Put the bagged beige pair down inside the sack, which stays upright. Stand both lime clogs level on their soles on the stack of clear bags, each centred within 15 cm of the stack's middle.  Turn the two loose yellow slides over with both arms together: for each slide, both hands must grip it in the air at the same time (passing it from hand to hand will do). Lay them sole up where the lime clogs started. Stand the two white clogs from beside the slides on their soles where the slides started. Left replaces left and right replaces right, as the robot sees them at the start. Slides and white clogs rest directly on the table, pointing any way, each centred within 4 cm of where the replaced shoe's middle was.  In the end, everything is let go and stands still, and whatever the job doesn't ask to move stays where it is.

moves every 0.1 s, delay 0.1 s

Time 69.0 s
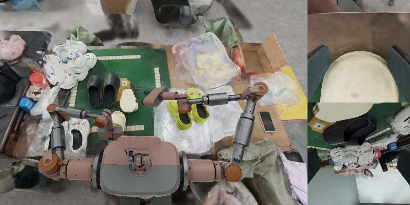C561 R482741392427560533446480418078e618687363 L438796333499595468400500503058e359738368

L502443510501500500514
L503440508501500500514
L503452506501500500510e508473505
L502464505500500499506e506482503
L501482502
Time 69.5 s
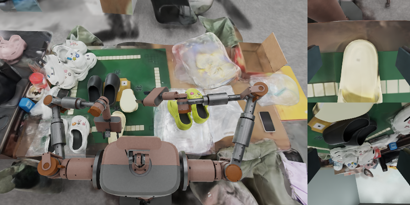C561 R482741392427560533446480418078e618687363 L439771337499595469400499502077e362723371

L501494501
L500499500
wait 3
R503492501492504505500 L499512495
R506484502484507509500 L498523491499501501500
R509474505474512514500 L496537486
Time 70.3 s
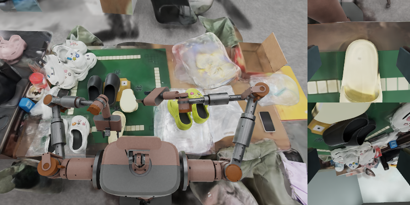C561 R483739392425560530444468424078e621688362 L439772336499595468400500503077e362725371

R511467507467515518500 L495547483498501500500
R513463508466516519500e525502488 L495551481498502500500
R513463507465516519500e523501487 L495550482498502500500
R512466507467512520500 L497540488
R510468507469508521500 L498532494e497531490
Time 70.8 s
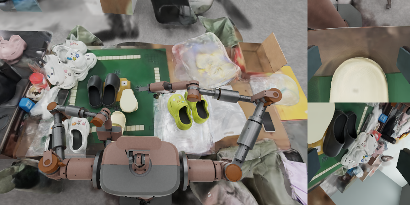C561 R489721394413546518451417475078e632692358 L437795328498594466400500506077e360739368

R507478506476503518500 L499522498e499525492
R505486505483500515500 L500516498
R502494503491500508500e505517501 L500508500
R501498502497500503500 L499503500
hold
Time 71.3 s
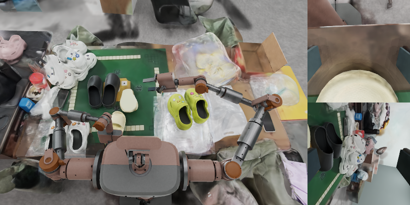C561 R491715396405531509468405500078e637703357 L437802328498594466400500506077e359747365

hold
hold
hold
L501501506
L501501512
L501501517
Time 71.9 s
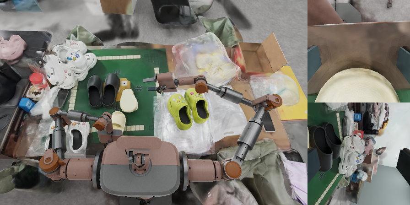C561 R491715396405531509469405500078e637703357 L437802330498594466400500506077e359747365

L501501519502499500500
L501501515503499500500
L500500510e502506499
L500500505e502509498
hold
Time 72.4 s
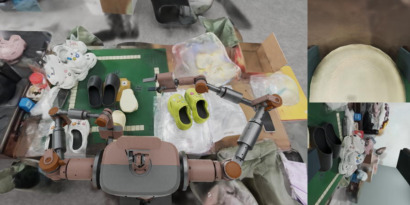C561 R491715396405531509469405500078e637703357 L437803336498595469400500505077e359747365

L500500500501500500480
L500500500501500500480
L500500500500500500490
L500500500500500500494e502506499
L500500500500500500495e502506499
